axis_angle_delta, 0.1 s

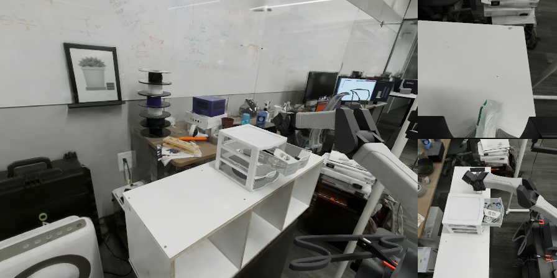R 506 -319 14, 4 -70 -71, -100 -9 3, 30. Camera 110 530 430, 71 -60 -37, -62 -78 8

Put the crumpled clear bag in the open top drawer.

position: 0.4 -0.2 0.1; rotation: -0.58 -0.81 0.10 1.0; gripper: 0.8
